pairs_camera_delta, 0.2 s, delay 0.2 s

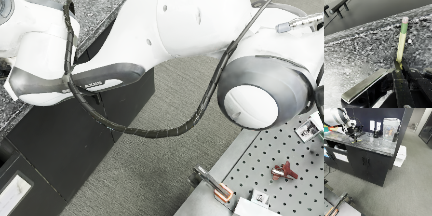R -345 -95 947, -22 19 96, -76 58 -29, 7. Camera 817, 0 -45 -89

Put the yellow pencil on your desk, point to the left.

position x=+11 y=-12 z=-29 rotation rx=+0.1 ry=+0.0 rz=+0.1 grip=-7
